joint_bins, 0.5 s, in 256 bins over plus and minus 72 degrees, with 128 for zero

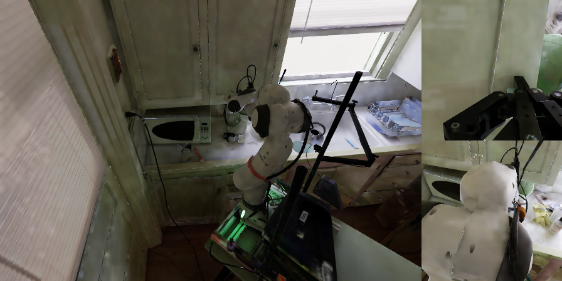R joints -23 -19 -23 -140 -114 157 9, 406 -436 384, 39 -82 -41, -46 21 -86, 0. Camera -270 655 1197, 48 -55 -69, -76 -65 0

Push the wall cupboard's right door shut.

127 110 139 108 133 120 127 153
